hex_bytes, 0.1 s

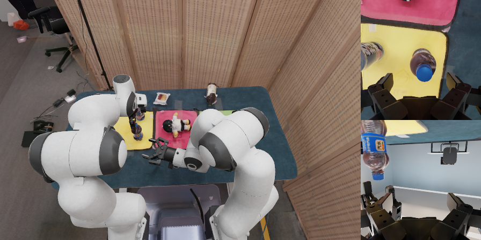R -154 960 458, -96 0 29, -29 0 -96, 85. L -235 944 609, 0 100 -1, 16 -1 -99, 85. Camera 1120, 2 83 55, 100 -2 0

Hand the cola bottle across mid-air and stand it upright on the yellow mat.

7FB7FD8058008008000048008017E3800800800004
